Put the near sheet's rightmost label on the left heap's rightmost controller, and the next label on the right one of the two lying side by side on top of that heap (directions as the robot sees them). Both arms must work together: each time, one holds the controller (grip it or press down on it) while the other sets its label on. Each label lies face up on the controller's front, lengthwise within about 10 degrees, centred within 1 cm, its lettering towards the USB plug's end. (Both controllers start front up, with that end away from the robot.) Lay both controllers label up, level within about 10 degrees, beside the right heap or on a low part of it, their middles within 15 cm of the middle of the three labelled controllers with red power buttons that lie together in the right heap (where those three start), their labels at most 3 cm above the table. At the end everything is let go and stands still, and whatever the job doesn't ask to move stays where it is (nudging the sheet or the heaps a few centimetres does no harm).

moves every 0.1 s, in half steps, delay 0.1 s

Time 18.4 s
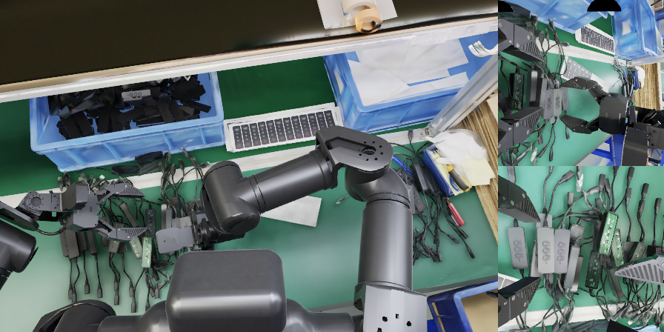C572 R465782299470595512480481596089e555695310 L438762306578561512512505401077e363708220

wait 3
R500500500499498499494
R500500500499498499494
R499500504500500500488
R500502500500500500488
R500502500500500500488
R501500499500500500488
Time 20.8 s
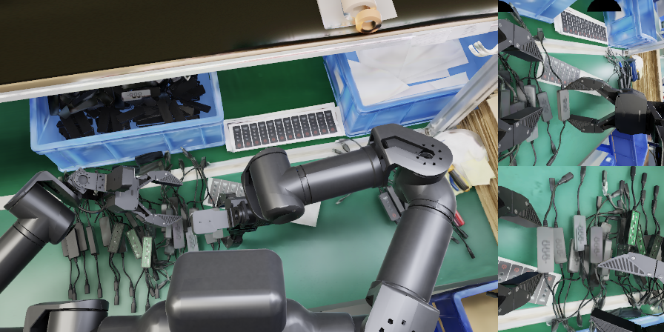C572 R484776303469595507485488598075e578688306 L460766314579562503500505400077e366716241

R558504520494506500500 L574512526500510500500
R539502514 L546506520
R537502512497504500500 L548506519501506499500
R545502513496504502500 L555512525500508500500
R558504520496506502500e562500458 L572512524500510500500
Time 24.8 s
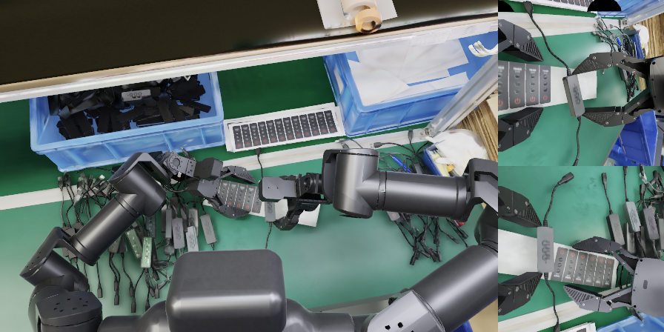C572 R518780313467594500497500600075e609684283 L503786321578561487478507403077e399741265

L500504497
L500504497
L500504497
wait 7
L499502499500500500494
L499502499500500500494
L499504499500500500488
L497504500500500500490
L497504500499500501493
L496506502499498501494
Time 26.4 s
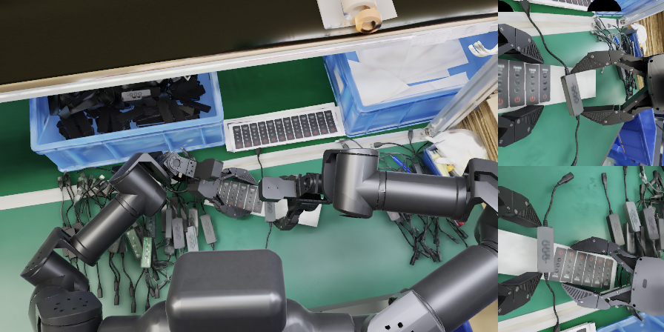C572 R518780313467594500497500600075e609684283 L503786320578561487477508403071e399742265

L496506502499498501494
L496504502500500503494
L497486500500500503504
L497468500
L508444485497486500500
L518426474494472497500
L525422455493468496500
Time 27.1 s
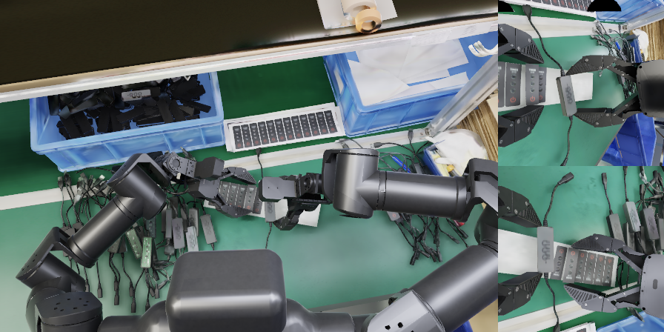C572 R518780313467594500497500600075e609684283 L504781319578563491485505401071e397741263

L525422455491466498500
L515448471497480497500
L511472488
L501492501
L500492503
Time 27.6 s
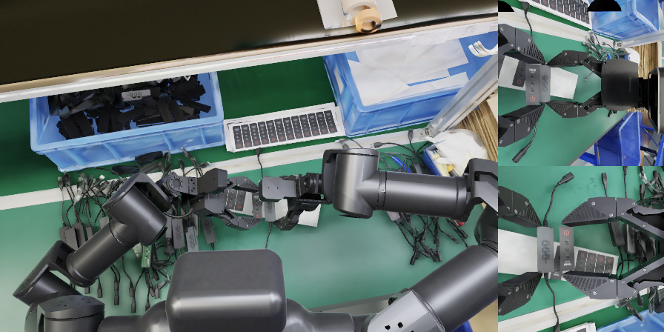C572 R518780313467594500497500600075e609684283 L507770312579562503503500400071e396744255

L500492503
L500492503
L500496503
hold
hold
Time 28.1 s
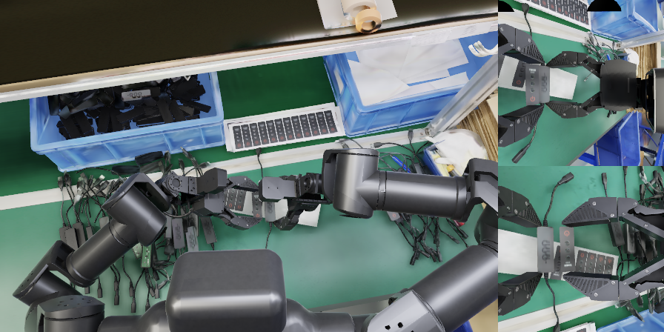C572 R518780313467594500497500600075e609684283 L507769312579562503504501400071e397744256

hold
L516502501
L527506500500502500500
L530510497
L523510499
L514508499
L511510499
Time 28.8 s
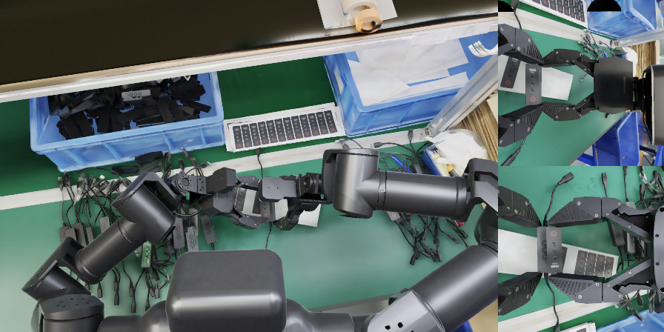C572 R518780313467594500497500600075e609684283 L513770312579561503503501400071e400745258

L508514500499502501500
L510514498
L510514501
L511514499
L507510498
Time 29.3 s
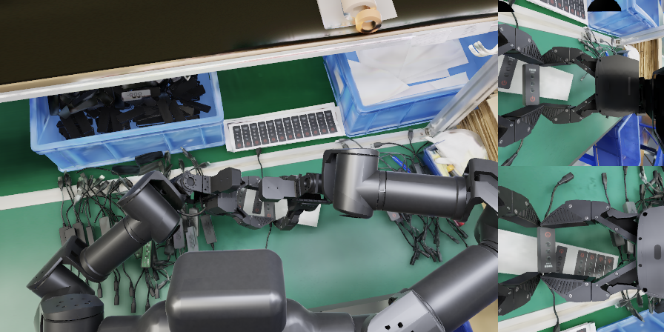C572 R518780313467594500497500600075e609684283 L515773313579561502502500400071e402746259

L503504497
hold
hold
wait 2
L501502499501500501514
L501502499501500501507
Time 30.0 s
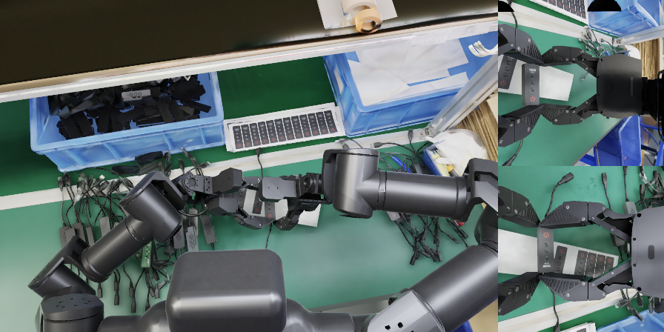C572 R518780313467594500497500600075e609684283 L515773313579562502502501400072e402746259

hold
hold
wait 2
L479478500
L456456498
L445446502
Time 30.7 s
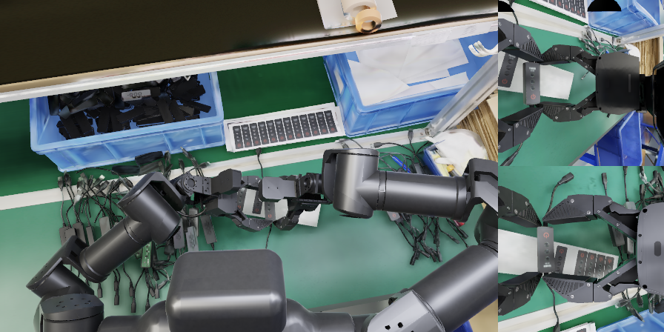C572 R518780313467594500497500600075e609684282 L513771312578562502502501400078e400745258

R528500493500492500500 L438466498500498500500
R554498484500482500500 L429488495501496499500
R574500480501480499500 L423498493
R545500486500490500500 L454500494
R545502486500490500500 L453500495501496501500
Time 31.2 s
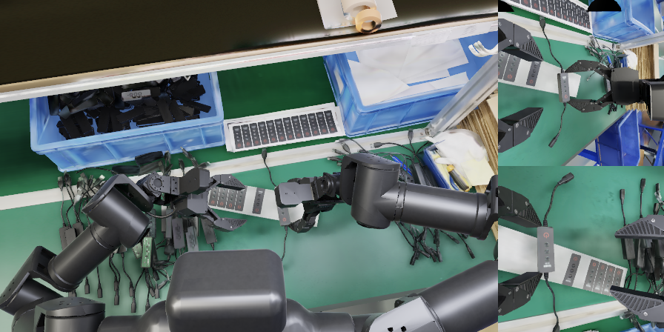C572 R527779310467594496486499599075e616683272 L498765311579562504504502400078e389740251

R556500483503482500500 L440500492
R574502480501482499500 L422502494501496501500
R545500486500490500500 L452500497
R546502490501490501500 L452502494500496500500
R559500486501482501500 L440500489
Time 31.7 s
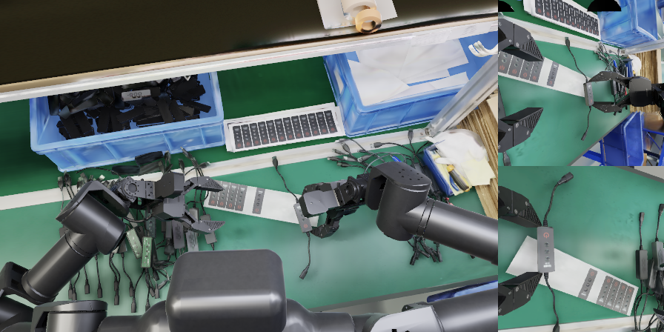C572 R539779306467594493472497596075e622683258 L484765310578562506506503400078e380735243

R576502485501482499500 L420504493501496501500
R548502492501490499500 L452502497
R546502490500490500500 L450504496
R559500483500484500500 L437500492501498499500
R576502485503482500500 L420504496501494501500
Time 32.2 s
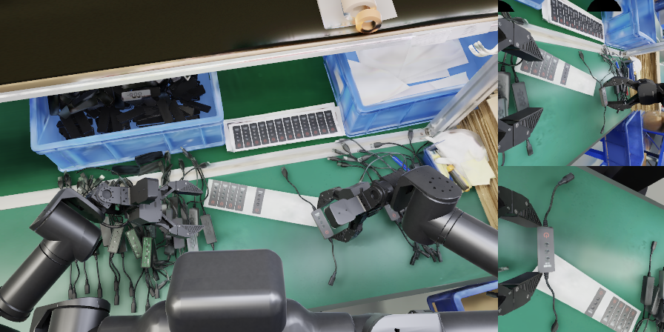C572 R552778302469594489457496590075e624683246 L471765308579561508507504400078e373728233

R548502492503490500500 L450506496
R548502492501490499500 L450504496
R559500486501482499500e500488482 L437502492500498500500
R576502485501482499500e502486480 L419504494501494501500
R550502489499490499500 L449504494
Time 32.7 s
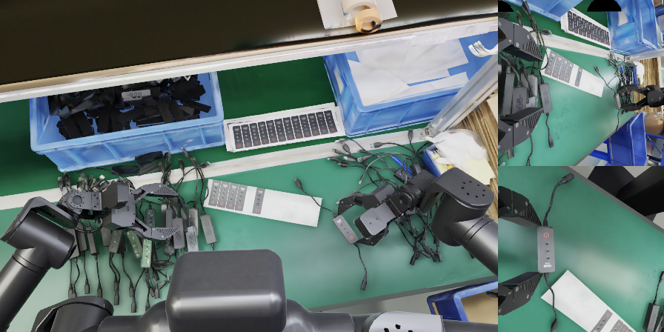C572 R566778299470595487444494582075e625683238 L456765306578562511510505401078e369722225

R546510490500492500500 L480502498
R548514489503486500500
R555516487501488499500
R538512491500490500500
R520518496
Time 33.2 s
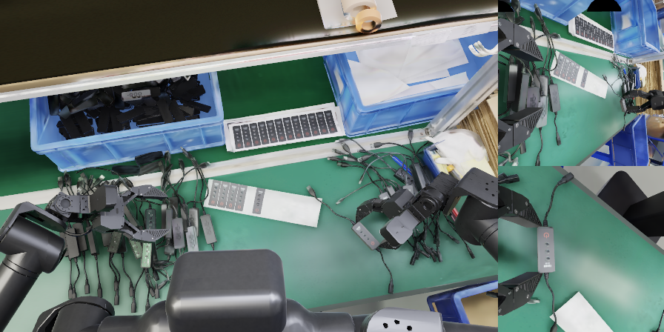C572 R578780296472595484435493575075e625682237 L451766306577562512512505401078e369720221

R507524498
R501526499
R501522499
R501518499
R501516499
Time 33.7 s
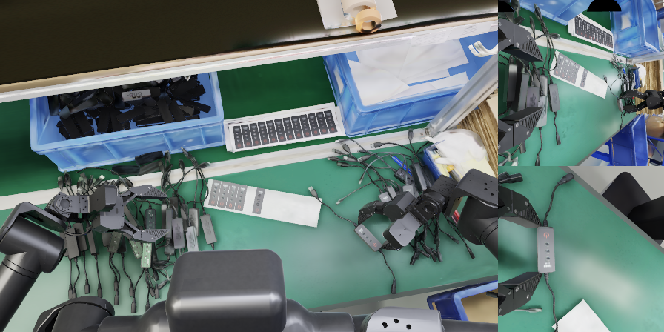C572 R580785296472595484434493575075e625682239 L451766306578562512512505401078e369720221

R501518499
R501518499
R501512499
R501506499
hold
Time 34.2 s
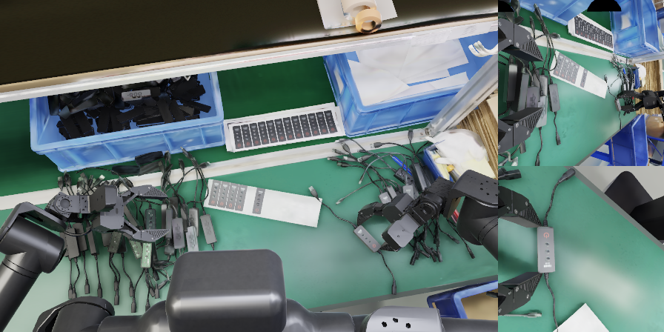C572 R580788296472595484434493575075e625682240 L451766306578562512512505401078e369720221

hold
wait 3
R500466500
R500434500
R497446506503516500500
R499480504503530500500
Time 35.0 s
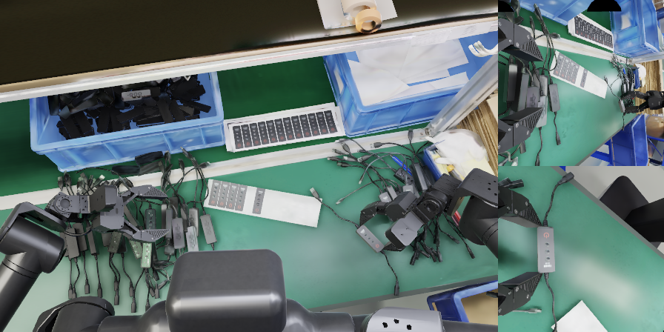C572 R580781295473595484435494576075e625682237 L451766306578562512512505401078e369720221

R498510496501520501500
R498522496499506501500
R500524497
R500514500
R501512499
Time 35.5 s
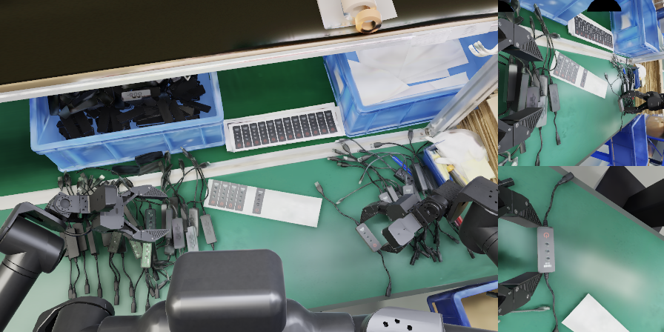C572 R580783295471595487443494582075e625682234 L451766306578562512512505401078e369720221

R500514500
R499516499
R499516499
R501516499
R503512500
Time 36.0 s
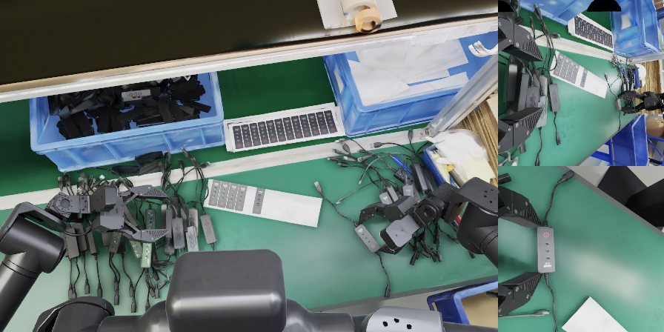C572 R580787295471595487443494582075e625682235 L451766306578562512512505401078e369720221

R501506499
hold
hold
hold
R500500500500500500515
R500500500500500500515
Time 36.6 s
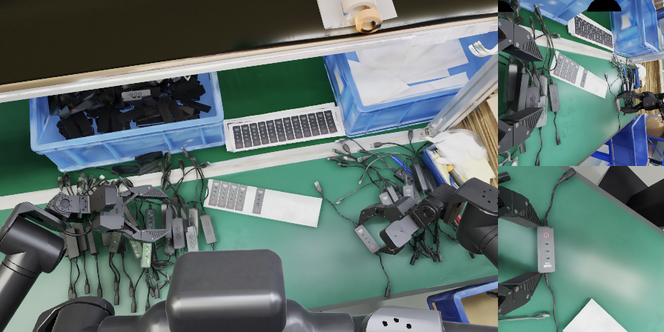C572 R580788295471595487444494582076e625682236 L451766306578562512512505401078e369720221

R500500500500500500512
R500500500500500500506
hold
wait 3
R502456507
R504412514501502499500
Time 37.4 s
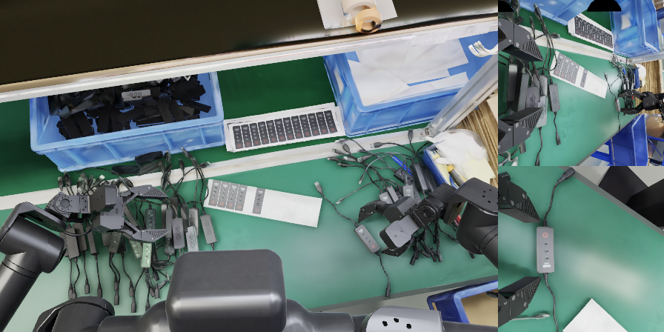C572 R580787295471595486443495582089e625682236 L451766306578562512512505401078e369720221

R471428523506506500500
R439468517504508501500
R422488506500506500500
R448492504
R445494502501502501500
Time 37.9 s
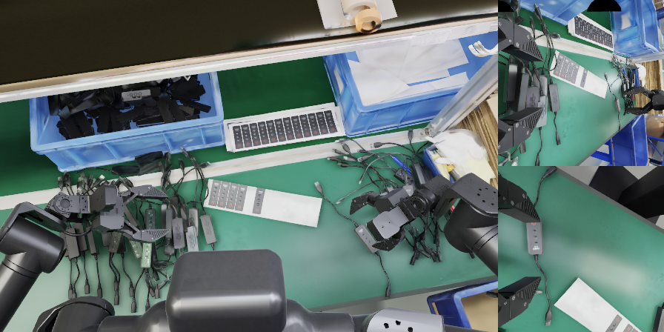C572 R571777298472595488448495585089e625681233 L451766306578562512512505401078e369720221

R435496506500506500500
R419496503500504500500e499496543
R445496502
R447498496499502499500
R436498502499506499500
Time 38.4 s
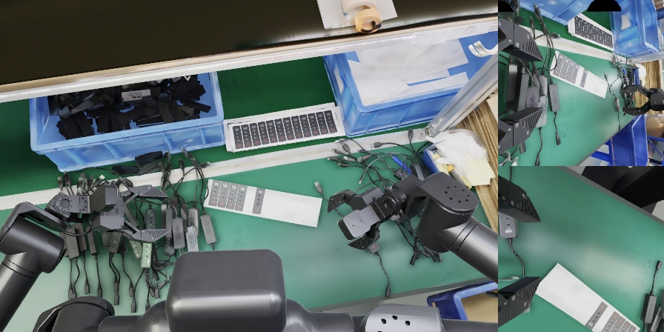C572 R557776299472596490452495587089e625681240 L451766306578562512512505401078e369720221

R418496502500504500500
R445496502
R446496500500500500500
R437498505500504500500
R419494503500504500500
